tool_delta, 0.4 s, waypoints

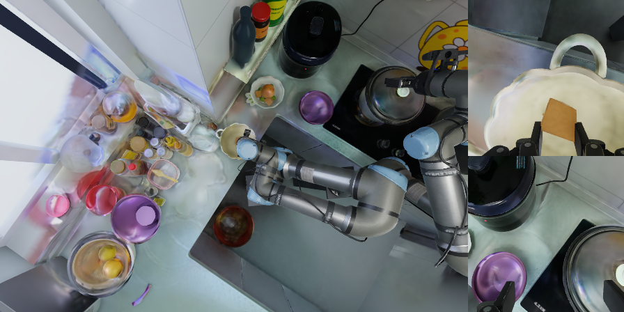R 597 774 353, -4 88 47, 100 0 9, 88. L 48 1112 177, 1 97 24, -28 23 -93, 35. Camera 1202, 0 100 10, 100 0 0

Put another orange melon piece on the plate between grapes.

L501445474501495508499
